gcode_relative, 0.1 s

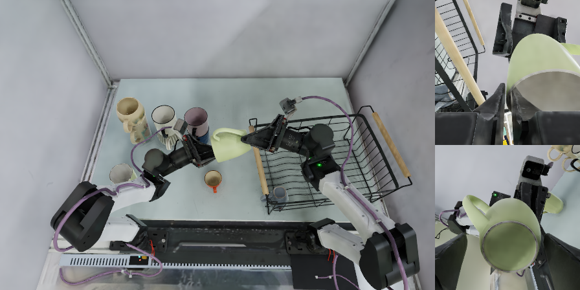R 225 -58 326, 33 94 11, 50 -7 -86, 84. L 219 21 265, 39 -89 24, -28 13 95, 5. Camera -174 -3 966, 51 4 -86, 2 -100 -3

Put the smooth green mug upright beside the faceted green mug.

T1 G91 G1 X3.9 Y-12.6 Z1.5 A-0.2 B0.5 C-0.4 S84.6
T2 G91 G1 X-1.9 Y5.8 Z-3.2 A1.0 B-0.3 C-0.6 S0.0
